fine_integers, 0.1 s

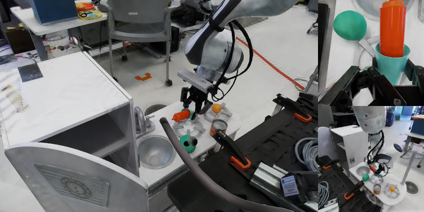R 613 3 86, -3 39 -92, 99 16 4, 45. Camera 124 463 685, 65 -41 -64, -54 -84 0
61299,335,8589,-18216,-21673,-4141,4461

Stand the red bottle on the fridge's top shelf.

60979,440,8045,-18265,-18925,-5968,509
